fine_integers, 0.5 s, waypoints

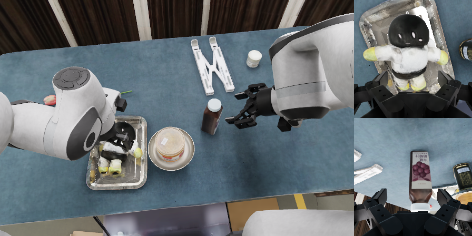R 401 -223 141, 35 59 -73, -87 50 -1, 85. L 332 154 102, 0 -1 -100, -37 -93 1, 85. Camera 4 -16 824, 49 -4 -87, -10 -100 -1
40094,-22269,14126,-12331,21115,4687,8482,33207,15434,10202,30780,-5830,-7,8466

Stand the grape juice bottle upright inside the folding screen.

38261,-21956,15533,-12248,21145,5085,8500,32751,16249,13778,30848,-5895,44,8452
